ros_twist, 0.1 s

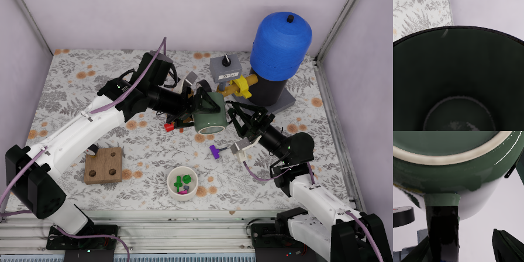R 268 -130 311, 58 77 26, -21 -16 96, 43. L 251 -52 310, -3 -88 -47, -13 -47 88, 88. Camera -161 4 956, 49 -4 -87, -1 -100 4

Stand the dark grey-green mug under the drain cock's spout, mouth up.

right_twist: {linear: {x: -0.062, y: -0.082, z: -0.030}, angular: {x: 0.03, y: -0.01, z: -0.01}}
right_gripper: {position: 0.044}
left_twist: {linear: {x: -0.051, y: 0.059, z: -0.056}, angular: {x: 0.27, y: 0.19, z: -0.16}}
left_gripper: {position: 0.047}
